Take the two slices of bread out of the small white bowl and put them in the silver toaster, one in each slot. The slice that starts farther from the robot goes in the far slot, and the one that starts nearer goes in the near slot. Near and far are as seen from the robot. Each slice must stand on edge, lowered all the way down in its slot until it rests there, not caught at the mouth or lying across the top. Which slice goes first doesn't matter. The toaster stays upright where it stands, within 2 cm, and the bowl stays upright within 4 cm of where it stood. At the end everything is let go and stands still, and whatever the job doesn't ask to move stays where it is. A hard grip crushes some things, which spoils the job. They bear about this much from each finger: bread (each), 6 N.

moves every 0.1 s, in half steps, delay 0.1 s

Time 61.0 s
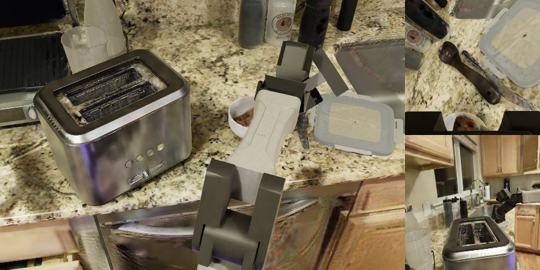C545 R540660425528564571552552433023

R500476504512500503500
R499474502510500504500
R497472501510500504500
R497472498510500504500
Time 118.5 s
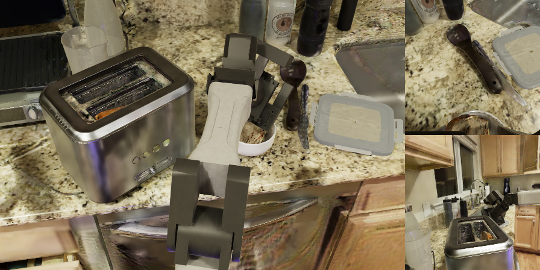C545 R529661423543565563579507439074

hold
hold
hold
hold
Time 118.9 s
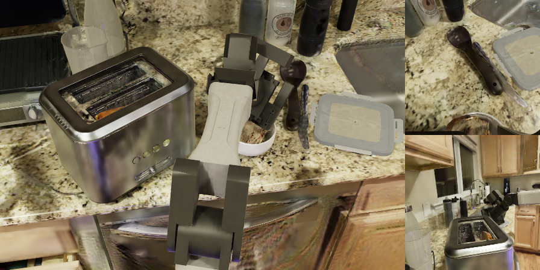C545 R529661423543564564579508439074

R501496494498504499500
R506492490497508498500
R512488481495516497500
R516486475492522495500
R517484468492524495500
R514488474490522496500
R514492471490522496500
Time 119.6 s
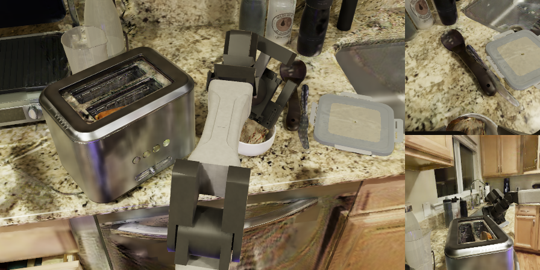C545 R531659421548563561575506434074

R514490471490524496500
R513494475492524495500
R508496479492522497500
R502506485492516497500
